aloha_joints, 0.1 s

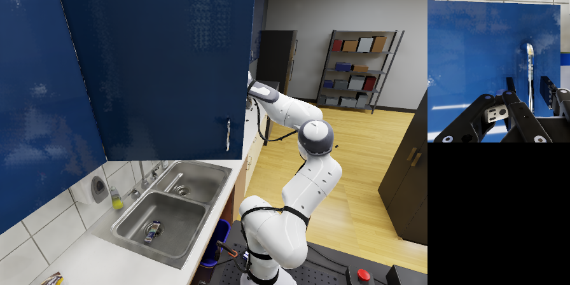R joints 50 -52 -73 -105 3 146 -57, 531 -428 667, 94 17 -28, -18 98 0, 35. Camera -6 497 969, 33 -81 -48, -93 -37 0
[0.878, -0.912, -1.272, -1.831, 0.050, 2.549, -0.997, 0.40]

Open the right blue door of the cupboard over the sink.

[0.876, -0.913, -1.269, -1.834, 0.049, 2.547, -0.998, 0.36]
